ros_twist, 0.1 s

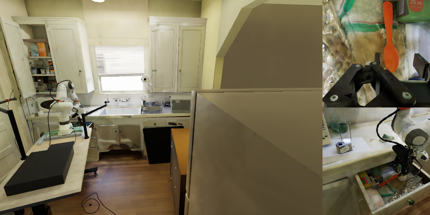R 372 -92 81, 24 27 -93, 94 -31 15, 52. Camera -2189 -565 1070, 90 -33 -30, -35 -94 0

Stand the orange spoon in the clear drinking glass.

twist: {linear: {x: 0.007, y: 0.014, z: -0.039}, angular: {x: 0.00, y: 0.00, z: 0.00}}
gripper: {position: 0.052}
